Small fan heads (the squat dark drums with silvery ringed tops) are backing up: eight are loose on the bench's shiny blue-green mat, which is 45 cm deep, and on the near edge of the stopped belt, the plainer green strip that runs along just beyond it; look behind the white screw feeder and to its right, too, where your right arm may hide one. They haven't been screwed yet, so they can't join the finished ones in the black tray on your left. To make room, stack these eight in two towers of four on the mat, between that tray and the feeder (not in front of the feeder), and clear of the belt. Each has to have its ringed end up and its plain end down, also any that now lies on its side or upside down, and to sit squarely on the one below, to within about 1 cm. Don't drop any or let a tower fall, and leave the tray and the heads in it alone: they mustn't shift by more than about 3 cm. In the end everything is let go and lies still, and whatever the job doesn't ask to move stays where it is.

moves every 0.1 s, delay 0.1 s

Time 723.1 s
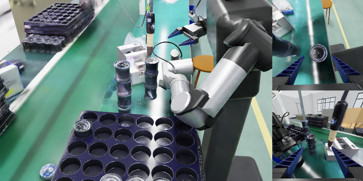C534 R547638565411518457457500590103e597559612 L550685521516576562597500475103e544629414

L505525507
L504529509
L503523506499499499487
L502515503499499500487
L501507502500500500460
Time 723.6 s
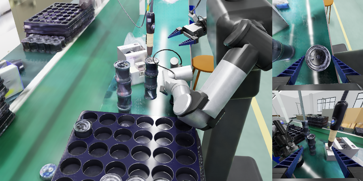C534 R547638565411518457457500590103e597559612 L551696524516577562597500475095e547633417

L502503501500500499460
L500501500500500500460
L500500501500500500460
L500491501500500500460
L499482500500500500460
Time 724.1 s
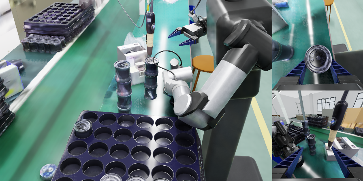C534 R547638565411518457457500590103e597559612 L552697524516577562597500475067e547633418

L494462500501498500490
L488450497500496500490
L481440497501495501490
L476438495501493501490e485485498
L475437494501491501490e485485501
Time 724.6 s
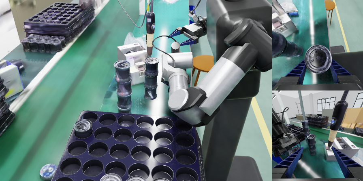C534 R547638565411518457457500590103e597559612 L547675523513577562598498482067e541628417

L477437494501491501490
L475438494501491502490
L473438495500490502490
L470448503500490502490
L467458511501490502490
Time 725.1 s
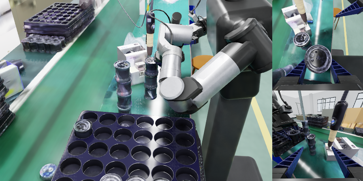C534 R547638565411518457457500590103e597559612 L534645520501577563600498500067e531617420

L474477513501493501490e490490518
L480489513501495501490
L491497507
L497498502
hold
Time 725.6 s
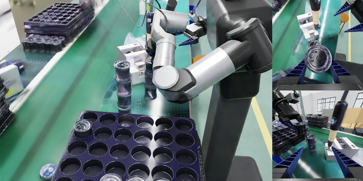C534 R547638565411518457457500590103e597559612 L524637525494577564599500510067e527612427

hold
L496500508
L492501517
L488505527
L485508532
L488511525
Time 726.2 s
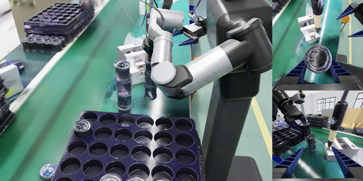C534 R547638565411518457457500590103e597559612 L521638533494576564600500510067e526612432

L491513516
L496511507
L499508503
L500505501500500500538
L500503500500500500538
